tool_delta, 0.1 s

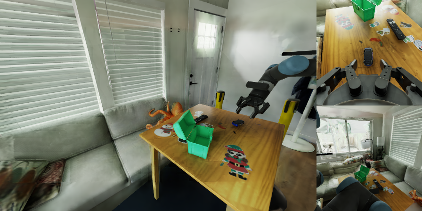R 461 298 571, -60 75 -27, -41 0 91, 63. Camera 356, -2 36 93, 100 5 0

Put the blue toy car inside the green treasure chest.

R496501503501500500501
